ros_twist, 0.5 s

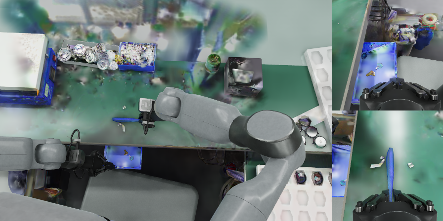R 437 35 11, 0 40 -92, 97 21 9, 11. L 249 87 -51, 12 -63 -77, -98 -19 0, 2. Camera 132 -136 1184, 30 7 -95, 23 -97 0

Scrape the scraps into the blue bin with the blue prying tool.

right_twist: {linear: {x: -0.098, y: -0.018, z: 0.000}, angular: {x: -0.02, y: -0.01, z: 0.00}}
right_gripper: {position: 0.000}
left_twist: {linear: {x: 0.000, y: 0.000, z: 0.000}, angular: {x: 0.00, y: 0.00, z: 0.00}}
left_gripper: {position: 0.000}
